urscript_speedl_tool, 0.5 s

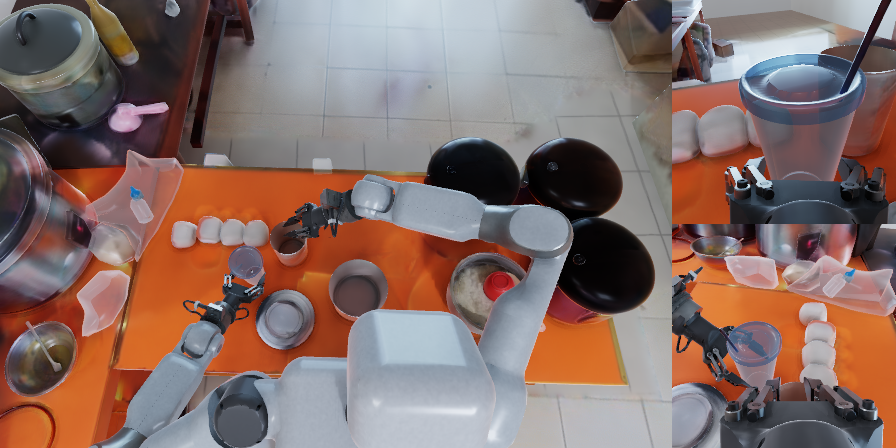R -139 1051 442, -73 69 0, -7 -8 99, 29. L -258 1231 387, 28 47 84, 94 2 -33, 79. Camera 1290, 0 92 40, 100 0 0

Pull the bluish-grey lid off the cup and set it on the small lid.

speedl(in_tool([0.056, -0.168, 0.122, -0.12, 0.48, -0.37]), a=5) # right
rq_move(168) # right
speedl(in_tool([-0.013, 0.003, 0.006, 0.00, 0.01, 0.02]), a=5) # left
rq_move(66) # left
